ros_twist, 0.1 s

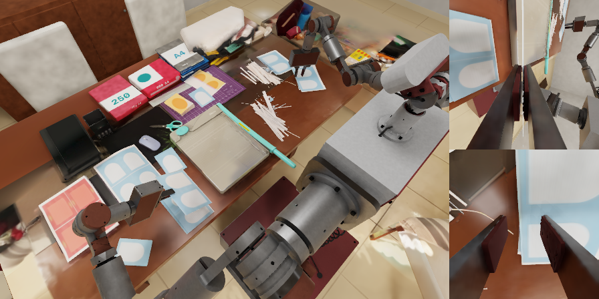R 574 -611 54, -2 -1 -100, -56 -83 2, 33. L 396 415 197, 0 -82 -57, -1 -57 82, 2. Camera 5 505 1043, 40 -36 -84, -67 -74 1

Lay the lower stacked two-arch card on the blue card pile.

right_twist: {linear: {x: 0.000, y: 0.000, z: 0.000}, angular: {x: 0.00, y: 0.00, z: 0.00}}
right_gripper: {position: 0.033}
left_twist: {linear: {x: -0.016, y: -0.001, z: -0.426}, angular: {x: 0.01, y: -0.04, z: 0.01}}
left_gripper: {position: 0.000}
